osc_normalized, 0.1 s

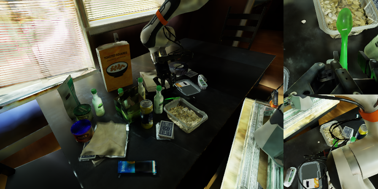R 471 -86 88, -57 36 -74, 52 85 1, 38. Camera 197 499 544, 50 -62 -60, -80 -60 -5

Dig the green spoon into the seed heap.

[-0.028, 0.015, -0.041, -0.005, 0.003, 0.005, 0.14]
